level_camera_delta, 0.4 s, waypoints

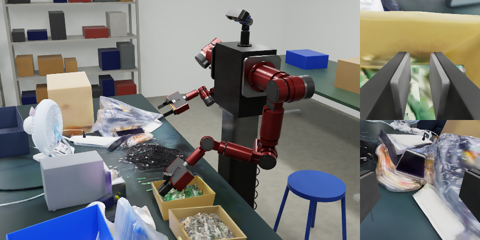R -106 748 2214, -87 39 -30, -42 -29 86, 78. L -74 841 1428, -69 70 -18, -26 0 97, 17. Camera 884, 0 34 94, 100 0 0

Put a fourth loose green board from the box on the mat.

L500489499500500500499
